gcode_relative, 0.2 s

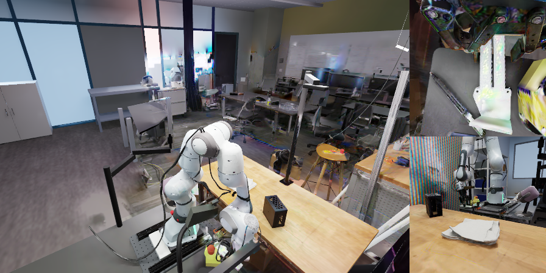R 109 -263 -12, -4 27 -96, -99 -16 0, 58. Camera -402 -784 1000, 51 76 -40, 83 -56 0

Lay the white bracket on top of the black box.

G91 G1 X-0.6 Y0.1 Z6.2 A-0.2 B0.0 C-0.1 S49.6
